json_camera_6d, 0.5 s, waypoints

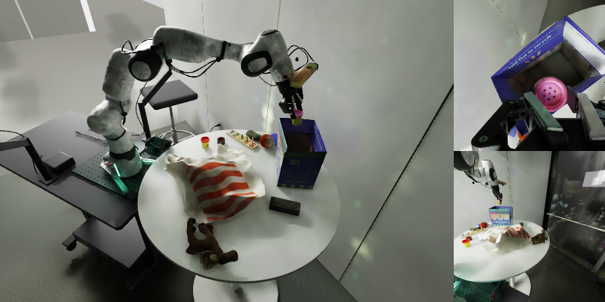R 293 -159 1067, 41 77 50, -64 63 -45, 50. Camera 857, 0 -79 -62
{"arm": {"position": [0.293, -0.159, 1.067], "rotation": [0.654, 0.134, -0.745, -0.636, 0.630, -0.446], "gripper": 0.050}}

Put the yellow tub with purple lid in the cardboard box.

{"arm": {"position": [0.345, -0.148, 1.071], "rotation": [0.719, 0.041, -0.694, -0.540, 0.661, -0.521], "gripper": 0.011}}
